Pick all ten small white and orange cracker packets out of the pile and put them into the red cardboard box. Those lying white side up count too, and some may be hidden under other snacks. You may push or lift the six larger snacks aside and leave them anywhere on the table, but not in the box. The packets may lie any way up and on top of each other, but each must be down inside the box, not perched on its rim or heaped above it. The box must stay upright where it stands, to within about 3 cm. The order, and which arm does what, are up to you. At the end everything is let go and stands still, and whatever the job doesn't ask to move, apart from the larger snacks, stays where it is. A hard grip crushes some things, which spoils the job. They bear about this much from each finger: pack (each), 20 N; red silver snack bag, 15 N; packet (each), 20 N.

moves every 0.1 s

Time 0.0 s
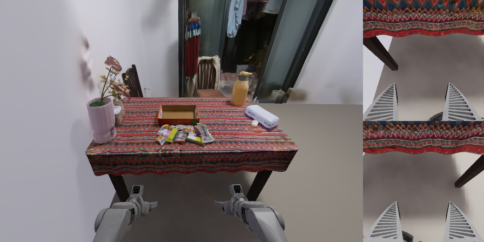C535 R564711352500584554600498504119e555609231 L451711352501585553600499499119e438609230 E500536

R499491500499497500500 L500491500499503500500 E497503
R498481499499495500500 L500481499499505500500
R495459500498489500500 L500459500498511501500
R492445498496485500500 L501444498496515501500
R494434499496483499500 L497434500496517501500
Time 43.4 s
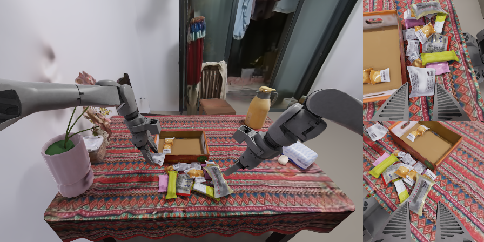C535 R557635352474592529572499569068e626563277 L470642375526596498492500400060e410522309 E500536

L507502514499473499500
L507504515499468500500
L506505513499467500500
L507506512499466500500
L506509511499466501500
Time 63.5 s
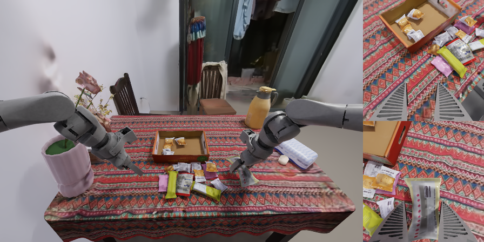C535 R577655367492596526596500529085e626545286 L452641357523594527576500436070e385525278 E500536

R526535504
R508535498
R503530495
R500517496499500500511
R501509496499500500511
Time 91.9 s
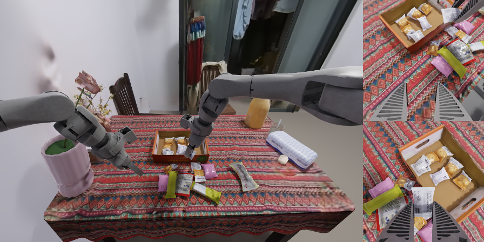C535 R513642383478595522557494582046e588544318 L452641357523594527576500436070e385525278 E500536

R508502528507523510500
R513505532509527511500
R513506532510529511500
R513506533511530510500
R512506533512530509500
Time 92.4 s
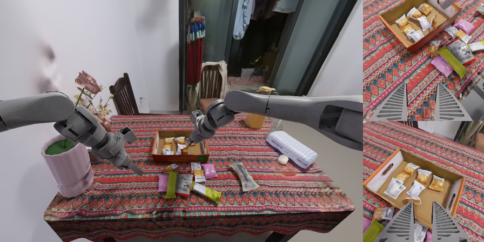C535 R518642401479584550589495545045e598555311 L452641357523594527576500436070e385525278 E500536

R510508532513529508500
R500500500500500500500
R500500500500500500500
R509495511503506500500
R503502505502505502500
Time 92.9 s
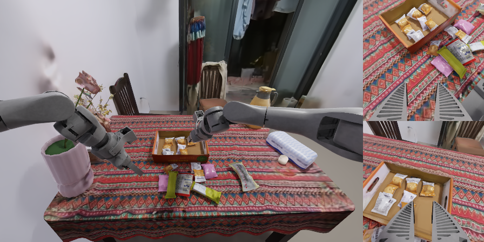C535 R520642406485579559595496530045e598560308 L452641357523594527576500436070e385525278 E500536

hold
hold
hold
hold
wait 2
R494501499496501499500
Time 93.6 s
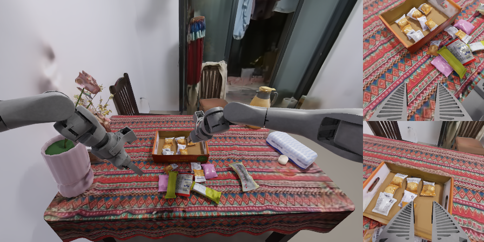C535 R519643405484580558595497530045e595560309 L452641357523594527576500436070e385525278 E500536

R489503496491502498500
R477504492481504496517
R468505490474505494517
R468499494480503495511
R474499494485502497500e420479512
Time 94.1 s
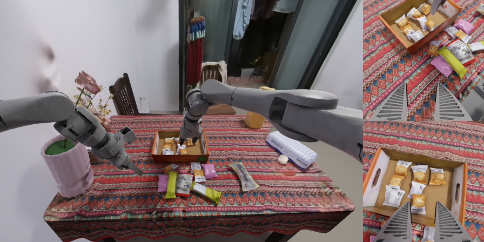C535 R510646401493595530597500523061e570554319 L452641357523594527576500436070e385525278 E500536

R485499496492500498500
R494496501
R499498500
hold
R502500500
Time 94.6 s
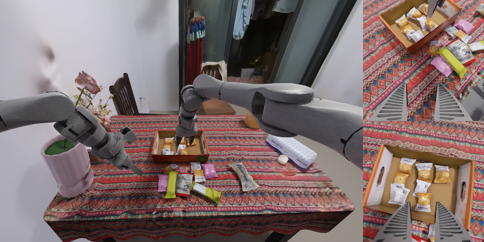C535 R506646400494596526597500523061e559551319 L452641357523594527576500436070e385525278 E500536

R502500499
hold
hold
hold
hold
R501509500500502500500
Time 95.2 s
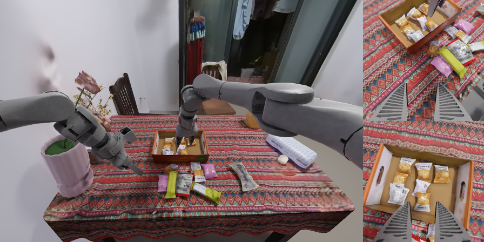C535 R507646400494596526597499523061e558552319 L452641357523594527576500436070e385525278 E500536

R501519500500504500500
R500536499500506500500
R498547499500507500500
R497540498500505500500
R497529497
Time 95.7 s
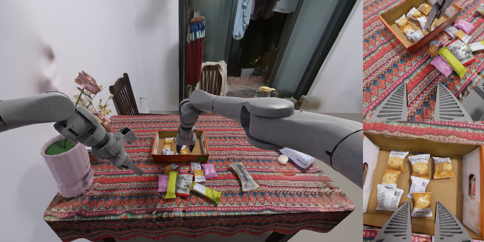C535 R507661401497596527599499515061e551559316 L452641357523594527576500436070e385525278 E500536

R498522499
R499519499
R498512497
R498506497
R499503498
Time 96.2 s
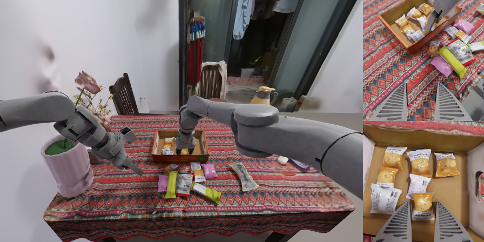C535 R507666401497596528599499514061e545561313 L452641357523594527576500436070e385525278 E500536

R500503498
R500503498
R500503499
Re504501501
Re505501502
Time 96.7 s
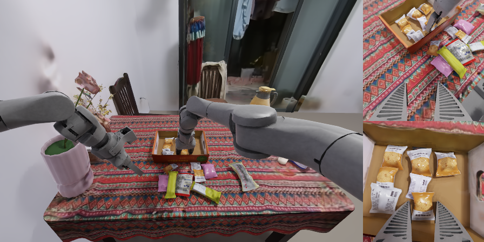C535 R506667400497596527599499514061e544561312 L452641357523594527576500436070e385525278 E500536

Re506500502
Re506500502
R500501500500500500489
R500502499500500500489
R500502499500500500489
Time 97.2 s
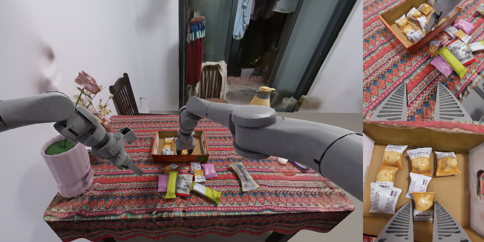C535 R506667400497596527599499515050e544562312 L452641357523594527576500436070e385525278 E500536

R500501500500500500494
R500500500500500500495
R500500501500500500495
R500500501500500500505
hold
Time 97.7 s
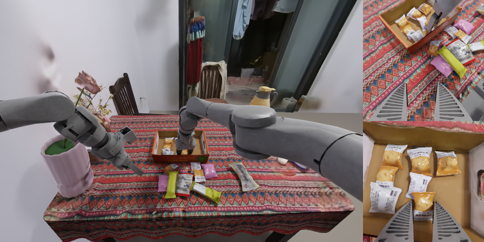C535 R506667400497596527599499515050e544561312 L452641357523594527576500436070e385525278 E500536

hold
hold
R500492500
R500483500
R502471501
R506464503501501502500e550488516
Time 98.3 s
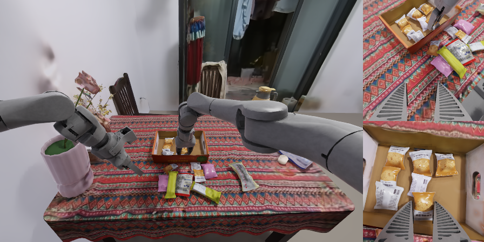C535 R507661399497596526599499515050e551560315 L452641357523594527576500436070e385525278 E500536

R524471506501504502500
R537483506501506501500
R537501505500506500500
R531513504500505501500
R517523502
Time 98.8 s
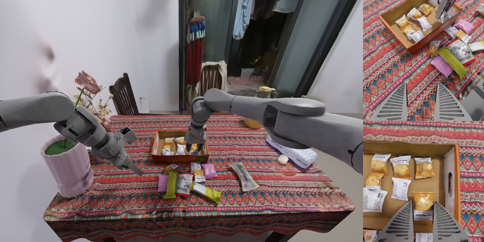C535 R521659401498596527600500508050e567559317 L452641357523594527576500436070e385525278 E500536

R508527500
R500522500
R499517500
R499508501500500500514
R499503501500500500511
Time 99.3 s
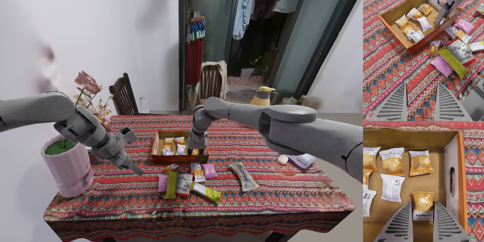C535 R522667401498596527600500508056e565563315 L452641357523594527576500436070e385525278 E500536

R499500501500500500507e502496502
Re504496502
R500500500
R500500500500500500500
R500502498
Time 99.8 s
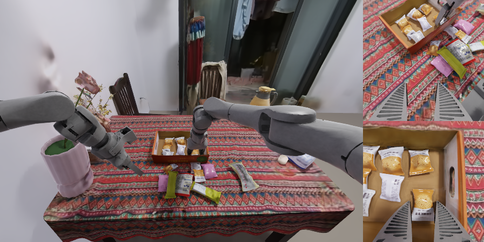C535 R523668401499596527600499508060e565563316 L452641357523594527576500436070e385525278 E500536

hold
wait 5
R499490500
R499480500
R499457502
R500439503
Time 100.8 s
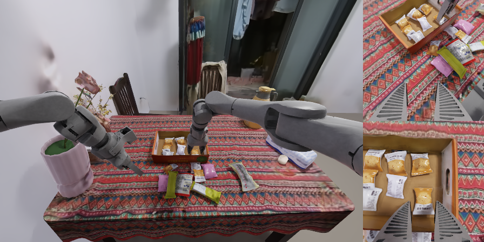C535 R522657399499597526600499508060e569560317 L452641357523594527576500436070e385525278 E500536

R483442494501494501500
R467455484501487500500
R450478472500481500527e500482506
R442494468501479501527e492486505
R439501466501478501515
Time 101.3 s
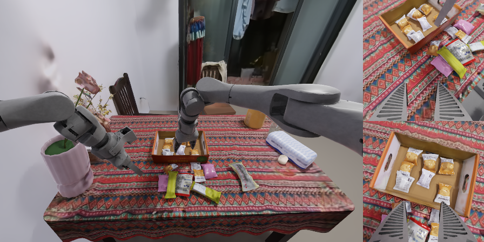C535 R503644388492596525594499534084e571552319 L452641357523594527576500436070e385525278 E500536

R441502468500479501500
R456503474500484500500
R471502483500490500500
R487502492500495500500e494490503
R496501497e499490503
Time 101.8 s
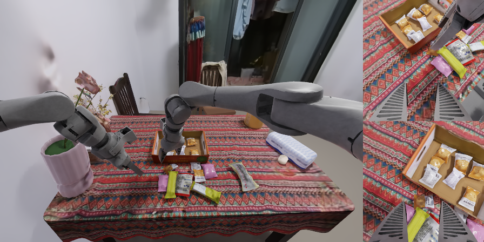C535 R488646378487597522585499553085e564551320 L452641357523594527576500436070e385525278 E500536

R498495504
R497497502
R497498501
R498499501
R499499501
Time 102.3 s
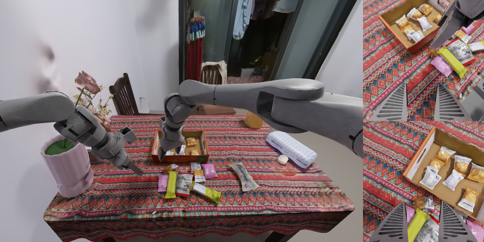C535 R487645378486596523585500553085e564549320 L452641357523594527576500436070e385525278 E500536

hold
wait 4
R501510496500499500495
R502520492500498500495
R503538494
R502549499500498499500
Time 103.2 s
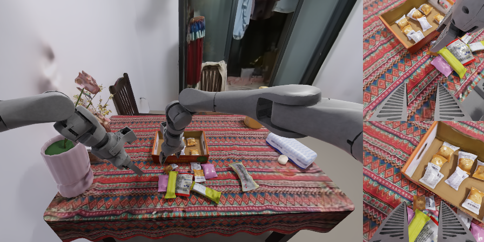C535 R488654378486596523584499554080e564553319 L452641357523594527576500436070e385525278 E500536

R500543500
R498530498
R498522499
R500520499
R500512499
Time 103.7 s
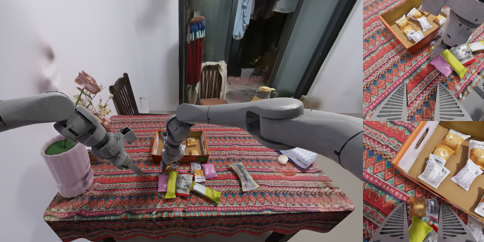C535 R488667378486596523584499555080e560559317 L452641357523594527576500436070e385525278 E500536

R500506498
R500503499
R501502499
R501502500
R501502500
R501502499
hold
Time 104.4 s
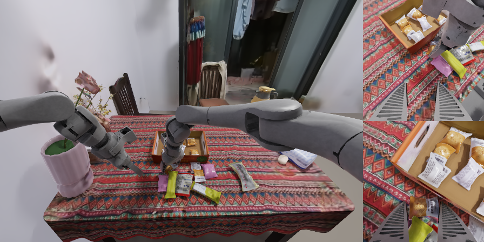C535 R487668378486596523584499555080e560560316 L452641357523594527576500436070e385525278 E500536

hold
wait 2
R501501501500500500491
R502502502500500500491
R502502501500500501490
R501501500500500500494
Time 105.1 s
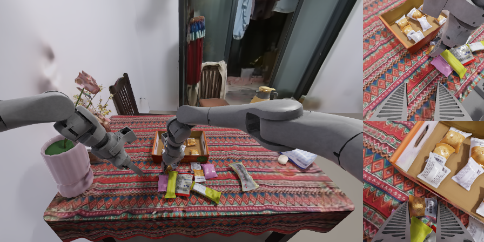C535 R488668378486596523584499555069e560560316 L452641357523594527576500436070e385525278 E500536

hold
hold
hold
R501501499499500500506
hold
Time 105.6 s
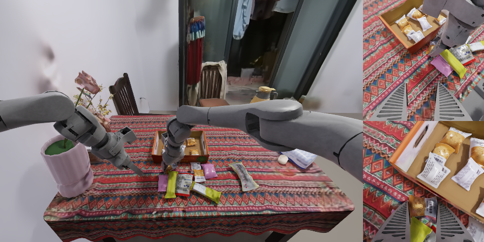C535 R488668378486596523584499555069e560560316 L452641357523594527576500436070e385525278 E500536

hold
hold
hold
R499494499
R497487498
R496472499
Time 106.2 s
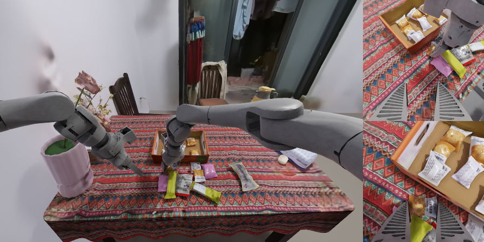C535 R488666377486597522583499555069e561558317 L452641357523594527576500436070e385525278 E500536

R494458501
R497449503
R499445503
R500456505
R499469505
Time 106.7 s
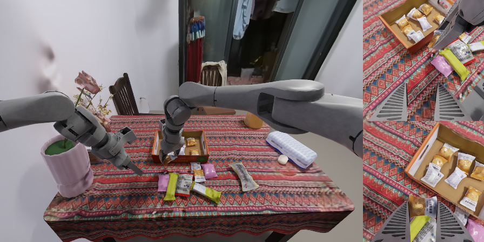C535 R488646376486597522584499555069e565550320 L452641357523594527576500436070e385525278 E500536

R499484504
R498491503
R498495503
R497495503
R497495503
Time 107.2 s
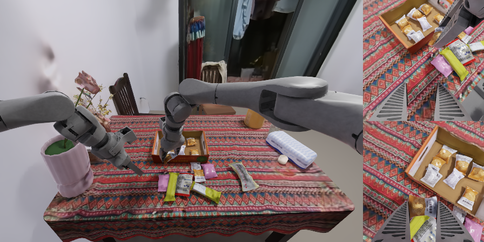C535 R488644376486597522583499555069e565548321 L452641357523594527576500436070e385525278 E500536

R497495503
R498497502
R499499501
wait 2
R504500507502503501500
R510500513503505502500
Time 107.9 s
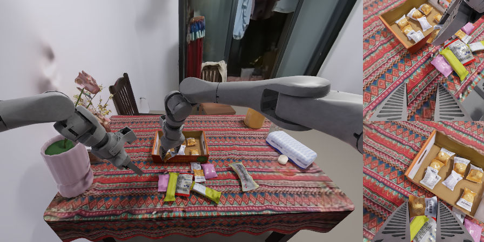C535 R488642378485596524585499553069e568548320 L452641357523594527576500436070e385525278 E500536

R523501527507510503500
R534502538510515504500e537501496
R542504544511518505500e539502493
R545502548512518505500
R545502549513518504500
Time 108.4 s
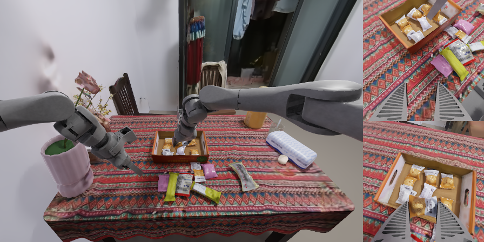C535 R504641399487588545596499529069e582550318 L452641357523594527576500436070e385525278 E500536

R546506545512518502500
R541519540511517501500
R536531536510515501500
R523540518505509500500
R508541504502503500500
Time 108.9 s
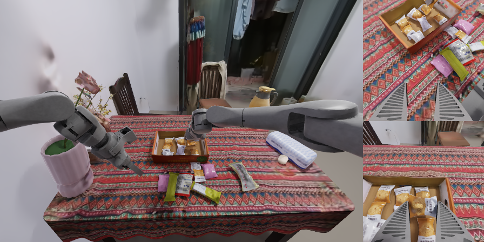C535 R519651417497579561600499506069e585559314 L452641357523594527576500436070e385525278 E500536

R501534498
R501527496e494507499
R500515497499500499514e496500501
R499504500500500500511
R499500502500499500507
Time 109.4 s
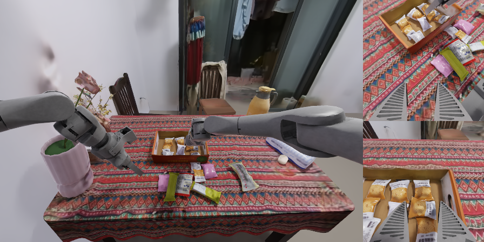C535 R520659416497579561600499506078e583562313 L452641357523594527576500436070e385525278 E500536

hold
R501502499
R500502498
R500502498
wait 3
R500490500
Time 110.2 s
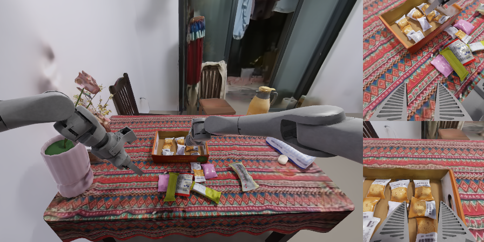C535 R520659416497580561600499506078e583561314 L452641357523594527576500436070e385525278 E500536

R500480500
R502461492498501500500
R502446483495502500500
R504463462489502500487
R506487444483502500487
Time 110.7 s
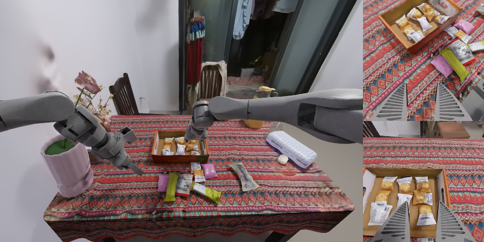C535 R520645403499587550600499505068e589552315 L452641357523594527576500436070e385525278 E500536

R507501436481501500494
R506501439482501500500e511469504
R506500456487501499500e507471504
R502492478494501500500
R499495491
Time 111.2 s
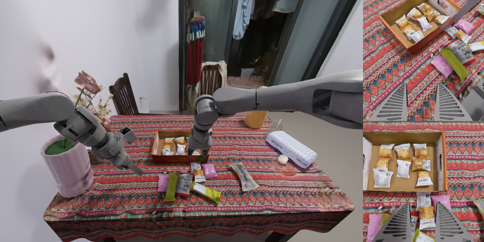C535 R522645379499596528600500504064e593543316 L452641357523594527576500436070e385525278 E500536

R502500497e500495501
R502500501e499495501
R499498503
R499499502
hold
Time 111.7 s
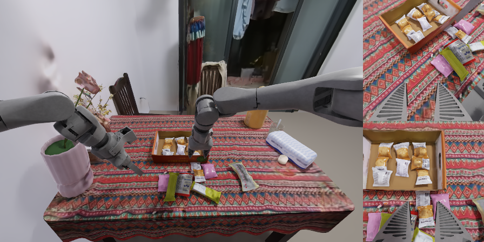C535 R523645378500596527600499504064e593542316 L452641357523594527576500436070e385525278 E500536

hold
hold
hold
R499510500
R498520500
R498538498
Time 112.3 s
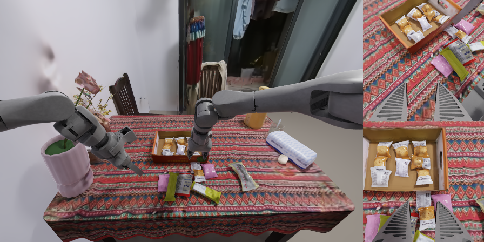C535 R522650379499596528600500503064e592544316 L452641357523594527576500436070e385525278 E500536

R498550497e486513503
R499544496e487507503
R497526501
R497517502
R500519499
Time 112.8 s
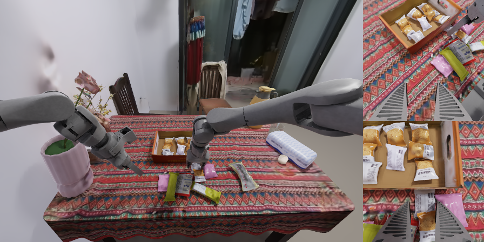C535 R521666378499596527600500503064e588548317 L452641357523594527576500436070e385525278 E500536

R501512499e494498502
R501505499e496495503
hold
hold
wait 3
R502502500499500500492
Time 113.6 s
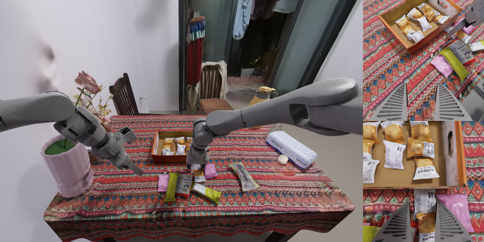C535 R522668378500596527600500503062e587547317 L452641357523594527576500436070e385525278 E500536

R504503500499500500492
R503503499500500500490
R502502498500500500495e499491503
R501501498e498491503
R501501499
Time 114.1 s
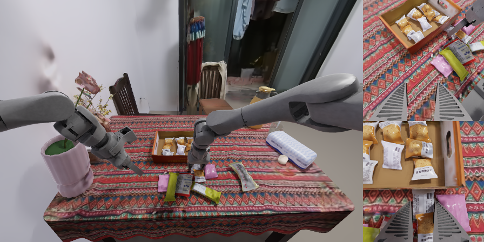C535 R523669379499596527600500503053e586545318 L452641357523594527576500436070e385525278 E500536

R500502499
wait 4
R493499499
R486496498
R474495497
R468494499
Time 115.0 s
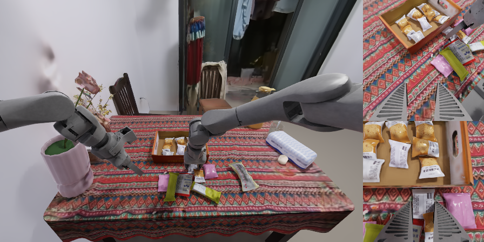C535 R517667377500596527600499503053e583545319 L452641357523594527576500436070e385525278 E500536

R468482499
R471470498
R479451501
R487439501
R493449504
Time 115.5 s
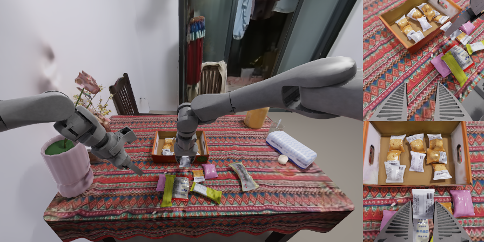C535 R507650375500596526600499502053e579538321 L452641357523594527576500436070e385525278 E500536

R496465504
R497482502e499484502
R497491501e498489501
R499497502
R499498502
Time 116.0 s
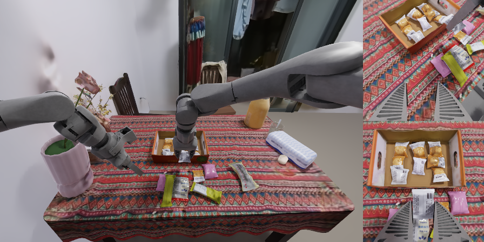C535 R506643376500596527600499503053e579532321 L452641357523594527576500436070e385525278 E500536

R499499501
R499498501
hold
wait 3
R498501509501500500500
R496501517503499500500
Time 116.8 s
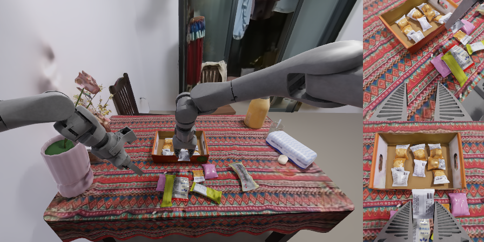C535 R505642378499596528600500502053e578533322 L452641357523594527576500436070e385525278 E500536

R492502535506498500500
R488503548509497499500
R488518549509498499500
R488535542507498500500
R493543522503498500500
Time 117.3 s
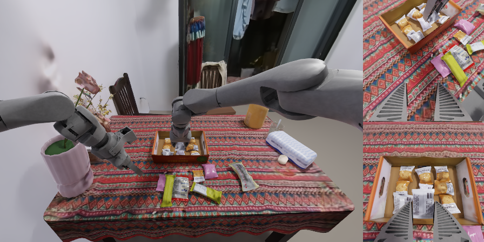C535 R500649401498591541600500505053e568540322 L452641357523594527576500436070e385525278 E500536

R497542504
R499533497
R500526496
R501515497500499499511
R501507498500500499511
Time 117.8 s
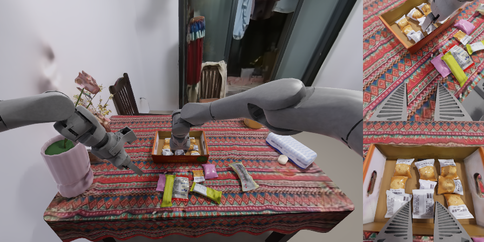C535 R500661401498591541600500506059e563549320 L452641357523594527576500436070e385525278 E500536

R500502500500500500508
R501502500
hold
hold
hold
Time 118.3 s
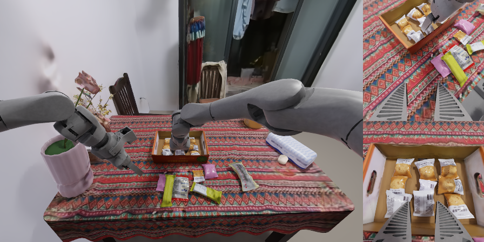C535 R500661401498591541600500506063e564548320 L452641357523594527576500436070e385525278 E500536

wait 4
R499491500
R499483500
R500462499500499500500
R501446498500498500500
R510454491499484500500
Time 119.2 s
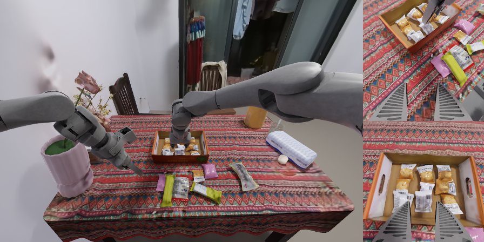C535 R500648399495591541599500512063e569540322 L452641357523594527577500436070e385525278 E500536

R518471481498471499500
R528488475497467498500
R526495475497467498500
R526500473497467498500e532491492
R525500472497466498500e528495492
